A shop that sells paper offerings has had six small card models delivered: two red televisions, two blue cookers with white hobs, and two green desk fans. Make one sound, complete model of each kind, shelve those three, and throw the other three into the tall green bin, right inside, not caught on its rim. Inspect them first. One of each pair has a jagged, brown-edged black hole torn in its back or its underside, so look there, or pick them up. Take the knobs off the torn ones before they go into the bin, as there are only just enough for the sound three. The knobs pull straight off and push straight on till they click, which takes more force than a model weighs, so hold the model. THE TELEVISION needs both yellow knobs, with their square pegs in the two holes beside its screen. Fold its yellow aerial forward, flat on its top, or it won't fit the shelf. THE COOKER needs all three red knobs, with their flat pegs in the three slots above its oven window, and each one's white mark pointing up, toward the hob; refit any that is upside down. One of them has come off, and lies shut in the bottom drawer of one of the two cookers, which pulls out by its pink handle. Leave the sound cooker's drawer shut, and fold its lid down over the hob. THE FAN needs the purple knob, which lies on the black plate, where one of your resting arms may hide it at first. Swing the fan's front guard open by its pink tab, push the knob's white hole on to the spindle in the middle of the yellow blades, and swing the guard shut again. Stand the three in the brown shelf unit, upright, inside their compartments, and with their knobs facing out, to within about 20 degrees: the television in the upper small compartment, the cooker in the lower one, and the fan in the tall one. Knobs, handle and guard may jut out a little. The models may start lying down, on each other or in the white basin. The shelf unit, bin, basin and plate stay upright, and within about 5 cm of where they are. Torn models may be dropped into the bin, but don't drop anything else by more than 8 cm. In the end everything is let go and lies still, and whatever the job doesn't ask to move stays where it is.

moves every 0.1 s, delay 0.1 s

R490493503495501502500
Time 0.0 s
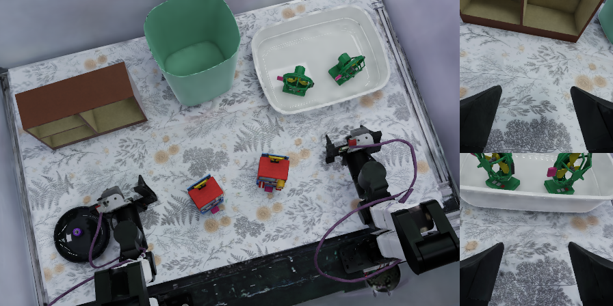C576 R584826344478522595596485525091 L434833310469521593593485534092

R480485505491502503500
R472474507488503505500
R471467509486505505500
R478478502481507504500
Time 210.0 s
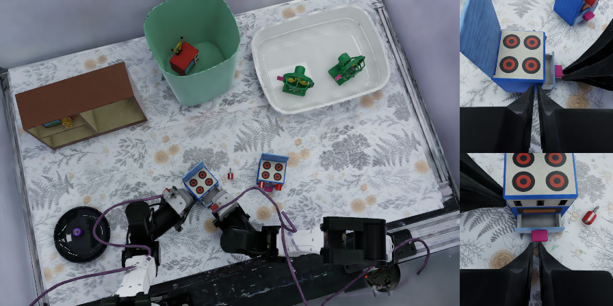C576 R495840298443548567575497566006 L483834299571536561566497425004

R484495508499497503500 L501480514511502500500
R488497507499498503500 L501482512509502500500
R491498504499498502500 L502486509507502500500
R491498503499498502500 L501490506505501500500
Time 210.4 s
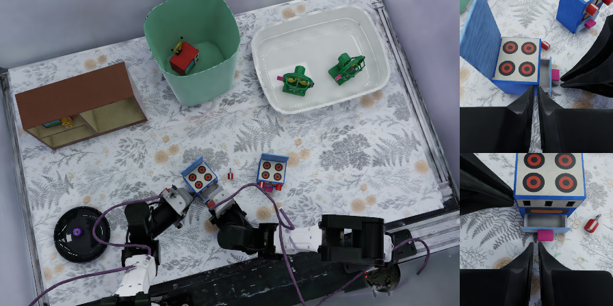C576 R493839299442548566575498566006 L483831301571532563565502424004

R496498498500498502500 L501495502
R500498493499498502500
R504499490500498502500
R504499490
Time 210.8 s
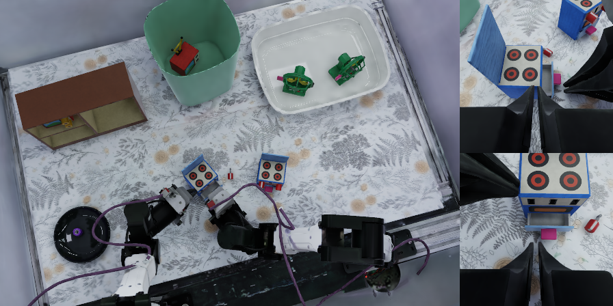C576 R493839299442548566574498567006 L484829303572529563565505424004

R507499489 L500502498
R506496489500499503500 L500501499
R507494490500500504500
R507492491500501504500
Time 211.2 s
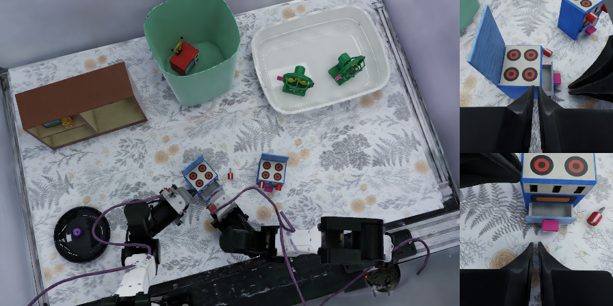C576 R495842297442549565573496568006 L484829303572529563565505424004

R506489492499501505500
R507489492499501505500
R507490493499501505500
R505491495500502504500
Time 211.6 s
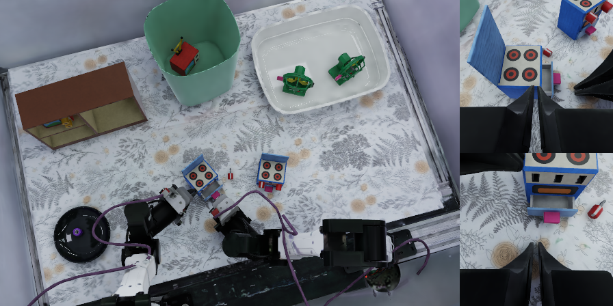C576 R496842294441549564573497569006 L484829303572529563565505424004

R502491497500502504500
R501491498499502504500
R501491499499501504500
R501491499499501504500
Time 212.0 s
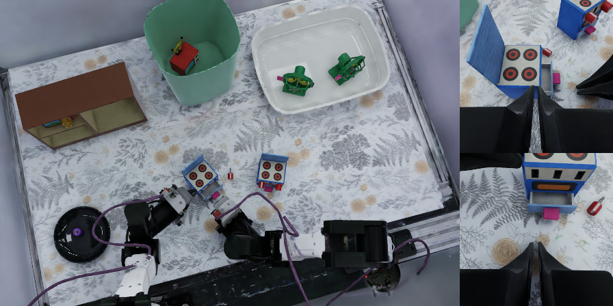C576 R497841294441549565573497568006 L484829303572530563565505424004

R502492499500501503500
R502495499
R501499499
hold
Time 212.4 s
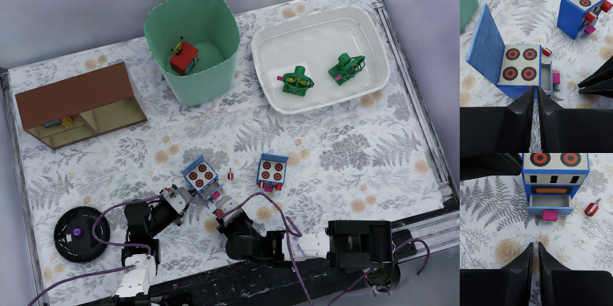C576 R497839293441547565574499568006 L484829303572530563565505424004

hold
hold
hold
L499489499
L499478499
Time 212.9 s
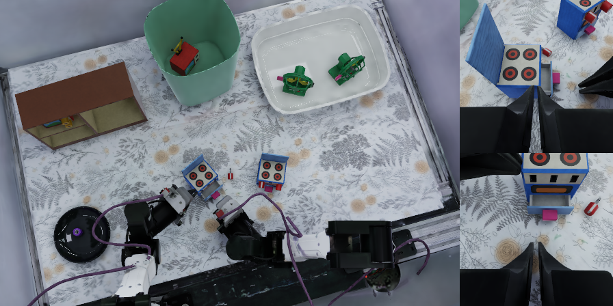C576 R497839293441547565574500567006 L484829302572530563565505424004

L498474506500501500500
L496477514
L495487518496502499500
L493495517494503499500
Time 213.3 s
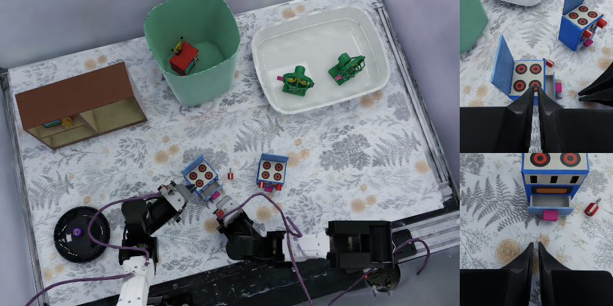C576 R497839293440546565574500567006 L484819305572528564565508424004

L494502512495503499500
L497507506497503499500
L501518501498503499500
L503524502
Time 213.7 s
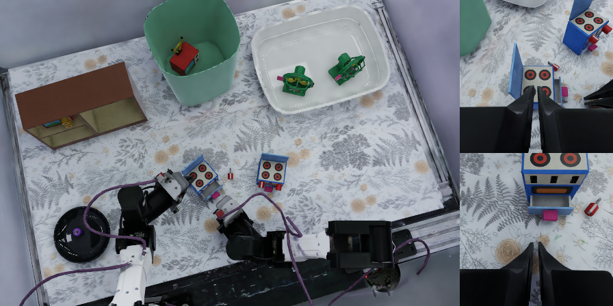C576 R497839293440546565574500567006 L483818309572530562564504423004

L503527503
L505526502
R500501515499501499500 L505520501
R500502530499503499500 L505515501503502500500
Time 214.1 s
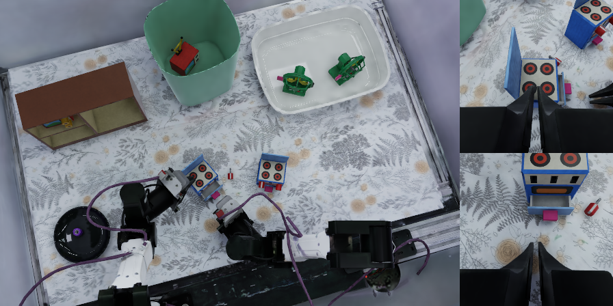C576 R497839293440546565574500567006 L483826310573531561564501423004

R500502530 L503510501503501500500
R494501528 L502509500
R487500519 L501509499
R480499515499497500500 L501509499
